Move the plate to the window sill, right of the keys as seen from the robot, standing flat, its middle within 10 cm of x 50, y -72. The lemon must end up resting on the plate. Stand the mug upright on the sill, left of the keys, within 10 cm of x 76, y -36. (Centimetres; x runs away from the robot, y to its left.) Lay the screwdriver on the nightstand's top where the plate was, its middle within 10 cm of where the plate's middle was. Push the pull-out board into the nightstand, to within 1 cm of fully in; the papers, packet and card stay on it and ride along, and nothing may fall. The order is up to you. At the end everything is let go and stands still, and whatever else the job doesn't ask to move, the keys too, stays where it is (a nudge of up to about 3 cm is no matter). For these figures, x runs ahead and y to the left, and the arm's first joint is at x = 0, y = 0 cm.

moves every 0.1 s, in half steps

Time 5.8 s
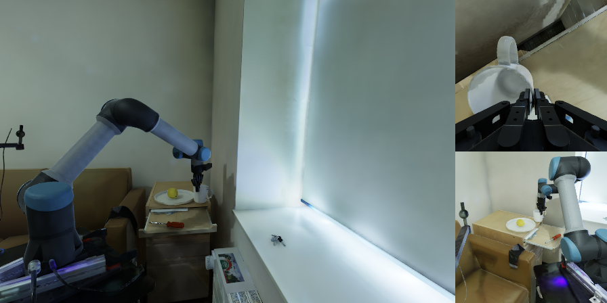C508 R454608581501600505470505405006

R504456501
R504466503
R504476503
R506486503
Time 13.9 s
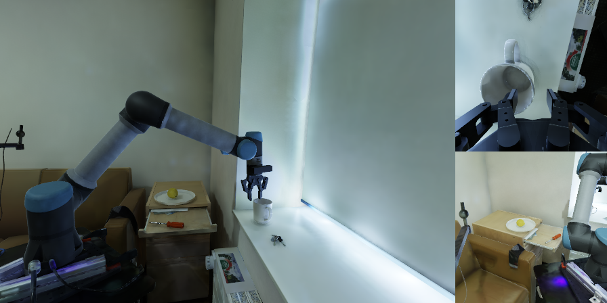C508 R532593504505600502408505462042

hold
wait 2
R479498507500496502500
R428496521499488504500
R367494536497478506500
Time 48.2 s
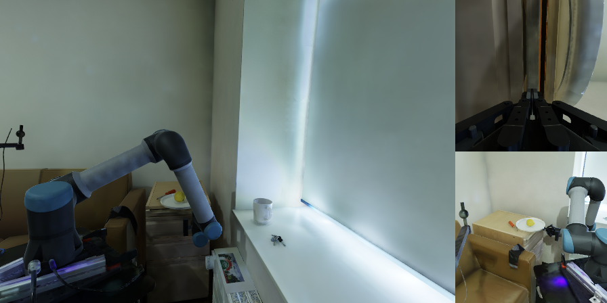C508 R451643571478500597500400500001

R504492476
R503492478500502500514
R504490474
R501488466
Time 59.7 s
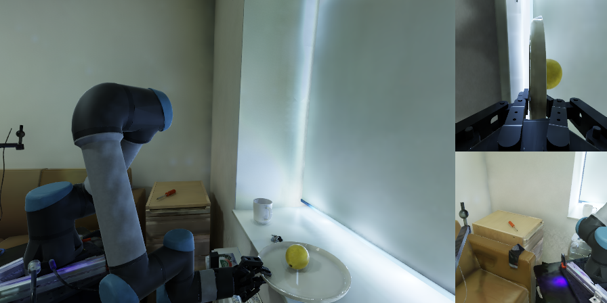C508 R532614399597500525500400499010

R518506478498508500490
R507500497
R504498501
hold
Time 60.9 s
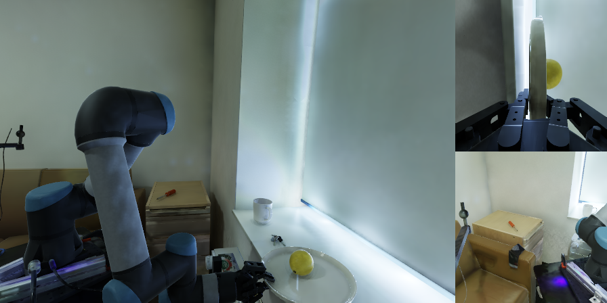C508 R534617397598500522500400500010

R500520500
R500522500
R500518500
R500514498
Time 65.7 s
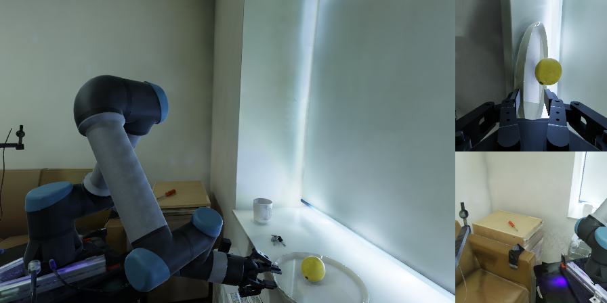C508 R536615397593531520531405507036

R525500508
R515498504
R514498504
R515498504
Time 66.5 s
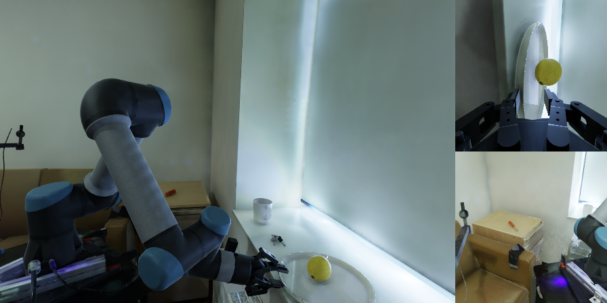C508 R540615398593531520531405507036

R494478501500500498507
R486470500500500500514
R486468498500500500508
R490476498500498500507
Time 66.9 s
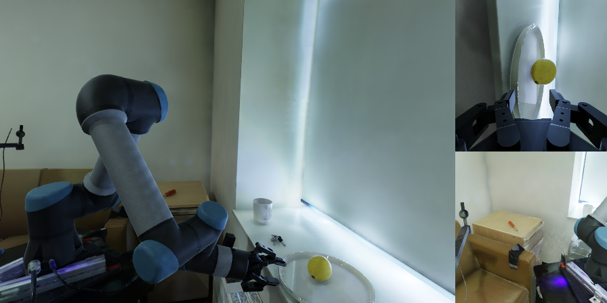C508 R538611398593532520531405506049

R496486497
R502494500
R502494498
R502494500
R502494500
R502496500
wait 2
R494488497498502502500
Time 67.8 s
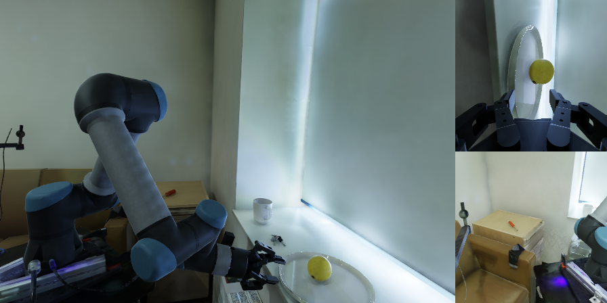C508 R538609398593531521531405507050

R478464488497502508500
R454434481496502514500
R433410477495500519500
R422402484495500521500
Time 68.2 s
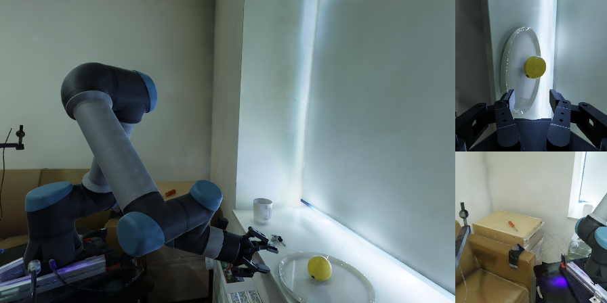C508 R529597395589540519539408509050

R425412490497498520500
R446440496498500514500
R474474498
R492494499
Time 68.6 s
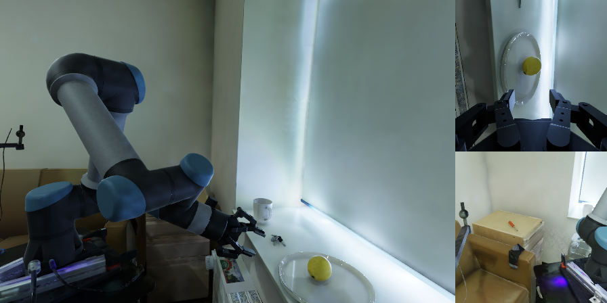C508 R521587394586547519546412511050

hold
hold
hold
hold
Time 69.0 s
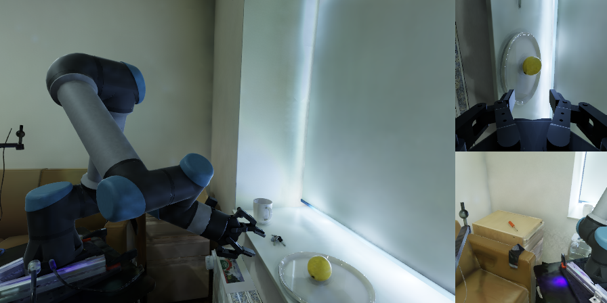C508 R521587394586547519546412510050

hold
hold
hold
hold
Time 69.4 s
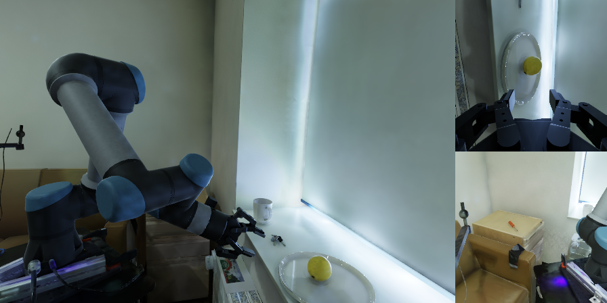C508 R521587394586547519546412510050

hold
hold
hold
hold
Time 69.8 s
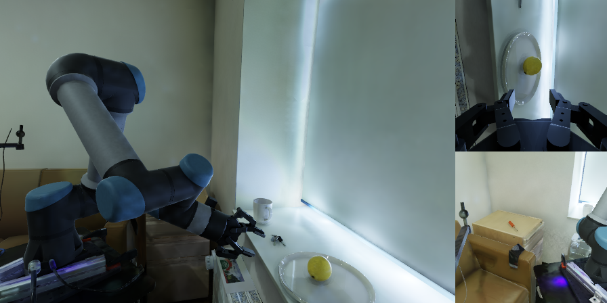C508 R521587394586547519546412510050

done
